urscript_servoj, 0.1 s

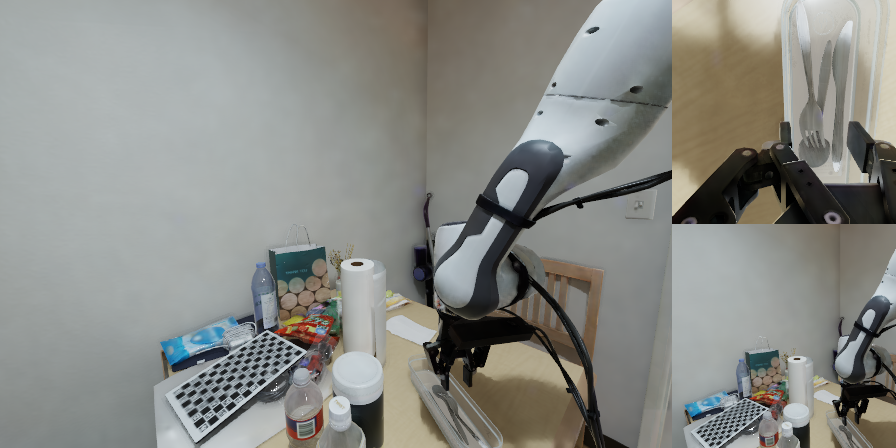R joints -3 23 -4 -135 5 157 19, 501 -74 85, -1 -1 -100, 49 87 -1, 48. Camera 259 403 510, 80 -58 -15, -59 -80 -4
servoj([-0.0545, 0.3975, -0.0776, -2.3480, 0.0820, 2.7349, 0.3255])
rq_move(117)

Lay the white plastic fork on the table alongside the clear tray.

servoj([-0.0627, 0.4004, -0.0677, -2.3324, 0.1019, 2.7310, 0.3209])
rq_move(115)
